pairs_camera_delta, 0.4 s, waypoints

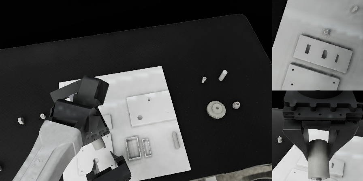R -90 196 676, -45 -68 58, 88 -43 19, 48. L -117 131 671, -16 15 98, 88 -42 21, 30. Camera 763, 0 -46 -89

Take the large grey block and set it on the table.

R: position x=+127 y=+10 z=-13 rotation rx=-14.5 ry=+7.6 rz=+7.2 grip=-1 | L: position x=-145 y=+18 z=+5 rotation rx=-10.6 ry=+4.6 rz=-1.7 grip=-30
